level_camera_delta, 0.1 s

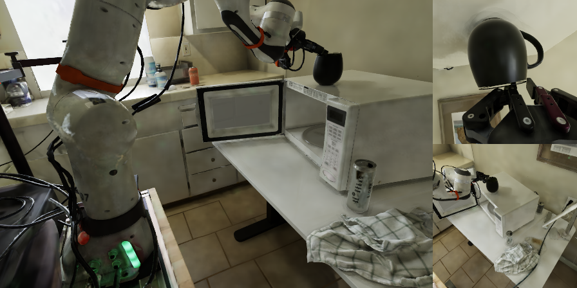R 405 88 964, 88 41 23, -18 -16 97, 26. Camera 516, -4 42 91, 100 9 0

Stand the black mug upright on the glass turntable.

R513505509501501499501
